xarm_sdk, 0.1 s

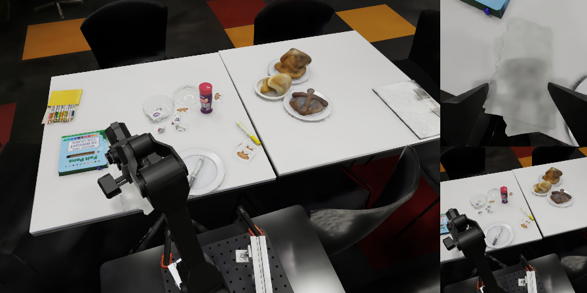R 381 185 54, 32 19 -93, 51 -86 0, 86. Camera -200 0 851, 64 -9 -76, -14 -99 0
arm.set_servo_cartesian([380.6, 184.7, 53.6, 179.9, -21.9, 30.5])
arm.set_gripper_position(850)

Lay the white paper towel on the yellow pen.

arm.set_servo_cartesian([385.5, 186.1, 42.4, 179.7, -22.0, 32.2])
